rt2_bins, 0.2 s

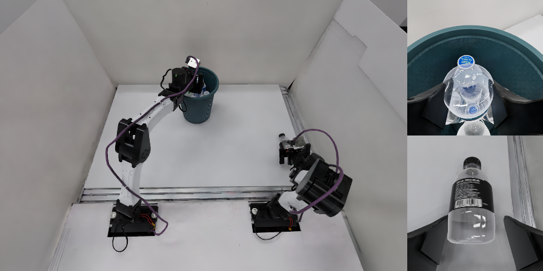R 282 -446 38, 93 -5 -37, 6 -96 26, 81. L 589 21 230, 84 -49 -24, -50 -87 1, 56. Camera -109 10 854, 52 -2 -86, -2 -100 1

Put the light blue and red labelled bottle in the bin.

0 128 128 128 128 128 128 37 127 128 127 128 129 128 113
